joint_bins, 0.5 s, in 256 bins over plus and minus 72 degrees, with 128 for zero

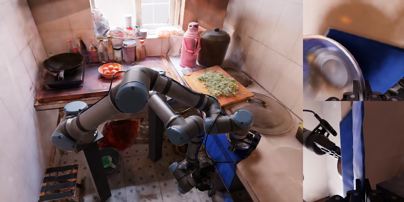R joints -275 -192 -78 -16 239 -28, -574 -240 -121, -31 -49 81, -39 -72 -58, 6. L joints -224 -142 -64 -52 108 38, -622 -286 32, 5 -35 -93, -16 92 -36, 10. Camera -824 473 846, 60 -51 -62, -65 -76 0

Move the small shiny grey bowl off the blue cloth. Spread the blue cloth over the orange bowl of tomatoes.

127 128 128 129 128 129 1 128 128 128 128 128 128 0
